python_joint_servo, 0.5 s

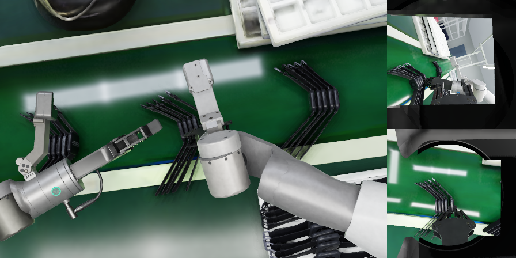R joints 55 18 -84 -78 112 29 -59, 492 -22 33, 42 7 -91, 17 -99 0, 9. L joints -48 53 83 -81 -127 20 -36, 469 62 184, 40 -91 -7, -19 -16 97, 56. Camera 301 -28 847, 23 4 -97, -12 -99 -7
right.servo_j([0.957, 0.321, -1.467, -1.357, 1.953, 0.500, -1.034])
right.gripper.move(0.009)
left.servo_j([-0.832, 0.924, 1.457, -1.421, -2.222, 0.346, -0.628])
left.gripper.move(0.056)

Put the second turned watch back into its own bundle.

right.servo_j([0.952, 0.321, -1.466, -1.359, 1.956, 0.492, -1.042])
right.gripper.move(0.024)
